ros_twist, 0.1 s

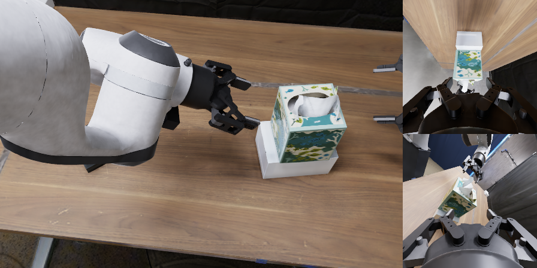R 573 -311 229, 16 91 -38, 73 15 67, 85. L 530 -68 223, 18 -83 -53, 98 21 0, 85. Camera 88 -16 796, 54 5 -84, 10 -100 0

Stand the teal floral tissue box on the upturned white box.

right_twist: {linear: {x: -0.001, y: -0.005, z: -0.001}, angular: {x: 0.00, y: 0.00, z: 0.00}}
right_gripper: {position: 0.085}
left_twist: {linear: {x: 0.002, y: 0.004, z: 0.002}, angular: {x: 0.00, y: 0.00, z: 0.00}}
left_gripper: {position: 0.085}
